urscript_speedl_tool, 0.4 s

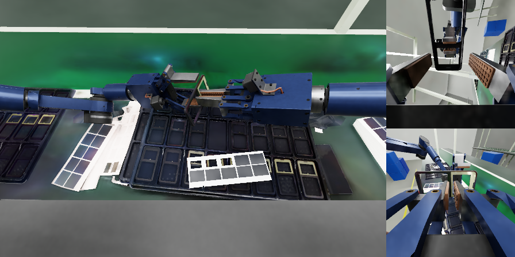R 23 279 256, -88 34 33, 35 -1 94, 8. L 13 286 282, 88 -34 -33, 33 94 -10, 63. Base. Head 0 57. Camera 533, -1 84 55, 100 1 0

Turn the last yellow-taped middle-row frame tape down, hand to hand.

speedl(in_tool([-0.002, 0.002, 0.000, -0.01, 0.00, 0.00]), a=5) # right
rq_move(237) # right
speedl(in_tool([-0.002, -0.004, 0.002, 0.01, 0.00, 0.00]), a=5) # left
rq_move(110) # left
set_base([0.000, 0.000, 0.000])
set_head([0.00, 0.00])
